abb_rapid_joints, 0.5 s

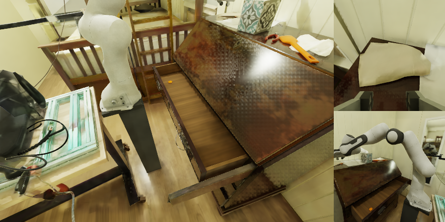R joints 34 36 -12 -86 5 157 50, 746 326 599, 56 18 -81, 29 -96 -1, 38. Camera 64 -644 772, 15 70 -70, 95 -30 -9
MoveAbsJ [33.6,35.9,-11.9,-86.1,5.3,157.2,50.3], vmax, fine, tool0;
g_MoveTo 37.7;

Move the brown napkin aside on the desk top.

MoveAbsJ [32.8,39.9,-11.0,-80.0,5.2,156.1,49.0], vmax, fine, tool0;
g_MoveTo 38.9;
